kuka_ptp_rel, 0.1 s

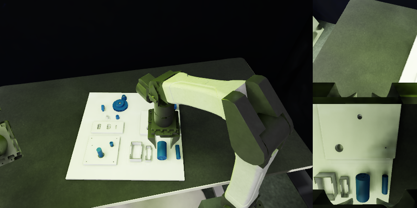R joints 29 99 71 -59 3 41, 239 -94 66, 7 -3 -100, -20 -98 1, 46. L joints 19 57 49 -42 0 1, 235 330 147, 61 20 -77, 31 -95 0, 29. Camera -115 1 703, 64 -13 -76, -19 -98 0

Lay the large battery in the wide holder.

L: PTP_REL {A1 -0.07, A2 0.00, A3 0.02, A4 -0.11, A5 -0.05, A6 -0.05}
L: GRIP(30.2)
